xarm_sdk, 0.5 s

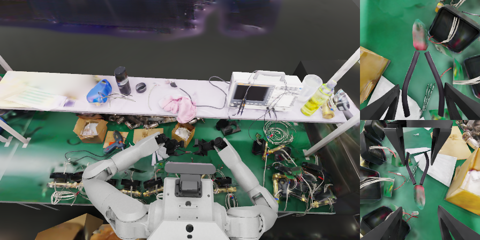R 500 -64 210, 4 75 -66, 100 -5 2, 49. L 502 54 169, -2 -54 -84, -100 3 0, 61. Camera -96 46 1502, 55 0 -84, 4 -100 3
right.set_servo_cartesian([499.8, -63.5, 210.0, 178.6, -48.5, 88.4])
right.set_gripper_position(464)
left.set_servo_cartesian([501.9, 54.3, 169.5, -180.0, -32.9, -91.9])
left.set_gripper_position(575)

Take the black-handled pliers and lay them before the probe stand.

right.set_servo_cartesian([497.4, -61.5, 205.3, 179.6, -48.3, 87.8])
right.set_gripper_position(475)
left.set_servo_cartesian([502.5, 57.2, 168.4, -180.0, -32.6, -91.2])
left.set_gripper_position(186)
